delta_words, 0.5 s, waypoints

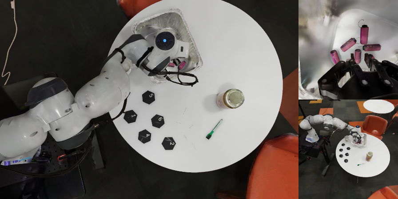R 101 1159 323, 13 98 11, -63 0 78, 34. Camera 1207, 0 100 9, 100 0 0

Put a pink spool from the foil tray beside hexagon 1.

R right 13 down 24 away 12 tipaway 1 tipright 1 close 1
